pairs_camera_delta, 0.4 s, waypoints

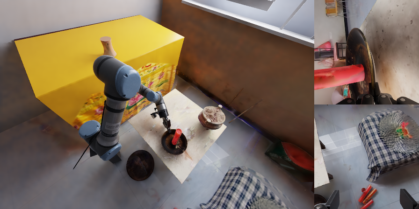R 210 414 248, 37 40 84, 39 75 -53, 88. L 94 205 871, 31 93 -21, -19 27 94, 4. Camera 858, 6 -61 -79

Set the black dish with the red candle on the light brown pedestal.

L: position x=-4 y=-55 z=-62 rotation rx=+0.3 ry=-2.0 rz=-2.6 grip=-4
